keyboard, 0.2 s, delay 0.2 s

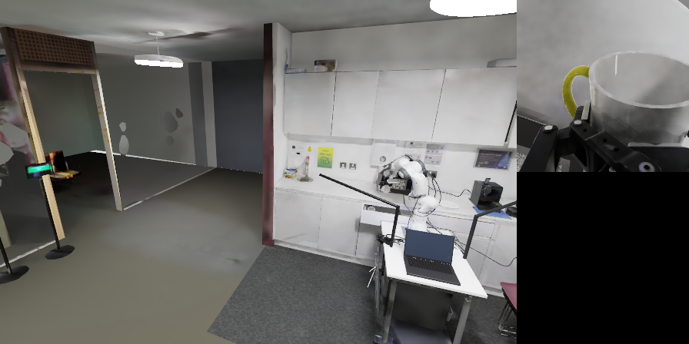R 1406 1054 2699, -8 97 23, -99 -5 -14, 83. Camera 1160, 0 30 95, 100 0 0

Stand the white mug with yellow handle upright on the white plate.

> r1 x40
